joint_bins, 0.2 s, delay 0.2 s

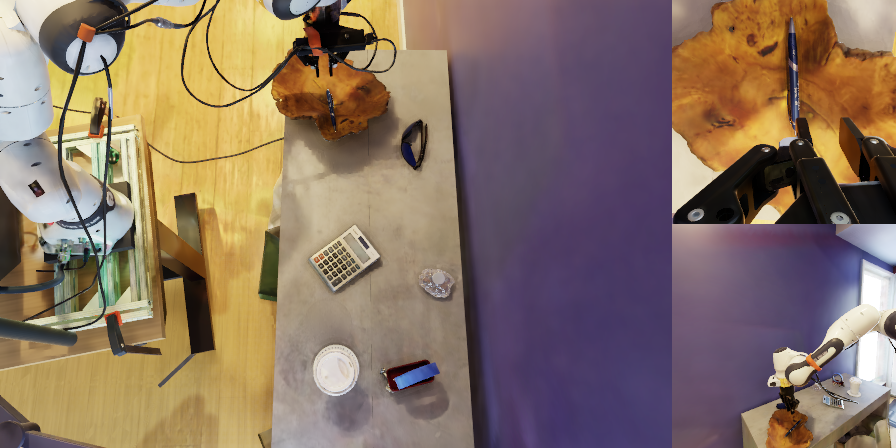R joints 29 25 -5 -104 -9 125 -55, 581 227 153, -1 -18 -98, -100 7 -1, 28. Camera 475 -472 1192, 6 29 -95, 98 -18 0

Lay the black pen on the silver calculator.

126 140 128 128 126 139 128 80
